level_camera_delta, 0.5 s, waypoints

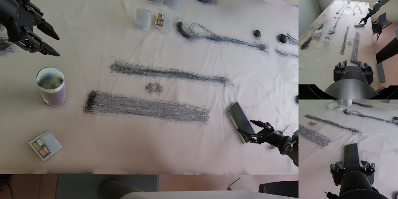R 715 831 165, -28 81 51, 87 0 49, 89. L -58 527 267, 59 81 0, 12 -9 -99, 45. Camera 850, 30 92 27, 95 -31 0

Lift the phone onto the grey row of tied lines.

R498504502501501500459 L500500500500500500499
